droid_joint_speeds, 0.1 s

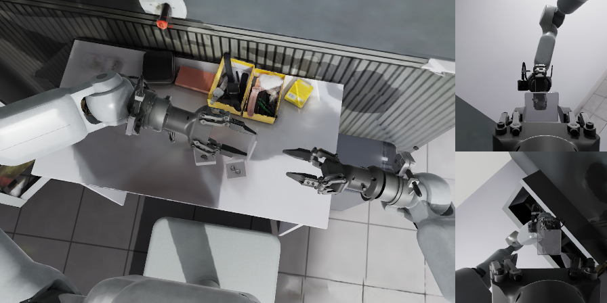R joints 76 2 -128 105 108 -16 -75, 353 -154 341, 2 98 19, 77 10 -63, 75. L joints 134 37 -99 -109 -46 -33 28, 379 -67 345, -13 -98 -15, -63 20 -75, 54. Camera 143 -63 1113, 27 4 -96, 16 -99 0

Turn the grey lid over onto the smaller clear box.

[0.19, -0.57, 0.15, -0.21, -0.49, -0.64, -0.05, 0.16, 0.00, 0.00, 0.00, 0.00, 0.00, 0.00, 0.00, 0.47]
